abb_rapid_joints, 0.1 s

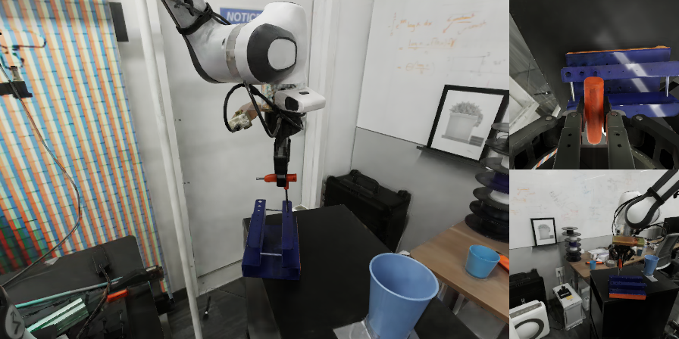R joints 6 12 10 -129 -4 142 56, 520 149 167, 1 0 -100, -61 -79 -1, 20. Camera 206 -310 439, 43 81 -41, 88 -48 -2
MoveAbsJ [6.1,12.0,9.7,-129.2,-4.4,141.6,55.8], vmax, fine, tool0;
g_MoveTo 19.6;

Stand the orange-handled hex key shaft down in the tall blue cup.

MoveAbsJ [6.0,7.8,10.2,-128.4,-2.7,136.0,54.7], vmax, fine, tool0;
g_MoveTo 0.0;
